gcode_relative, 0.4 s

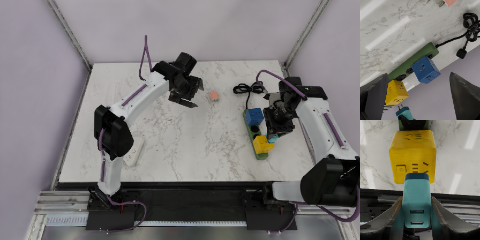R 223 -322 153, 14 2 -99, 11 -99 0, 27. L 385 -35 185, 33 -30 -90, 83 -37 43, 68. Camera -111 15 855, 50 3 -87, 1 -100 -3

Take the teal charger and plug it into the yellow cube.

T1 G91 G1 X-1.0 Y0.4 Z-6.8 A0.1 B0.1 C0.1 S0.0
T2 G91 G1 X0.0 Y0.0 Z0.0 A0.0 B0.0 C0.0 S69.1
